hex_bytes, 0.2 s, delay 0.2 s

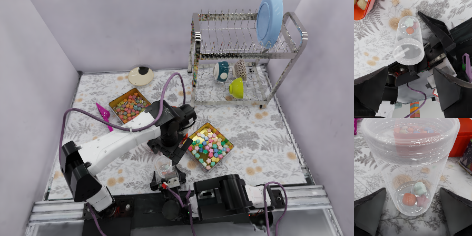R -58 809 222, -28 3 96, 96 1 28, 90. L -48 661 234, 3 100 2, 83 -1 -56, 76. Camera 831, -1 86 52, 100 1 0

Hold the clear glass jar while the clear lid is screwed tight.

80C80976183F8038020007AC70879480586F73B2CD
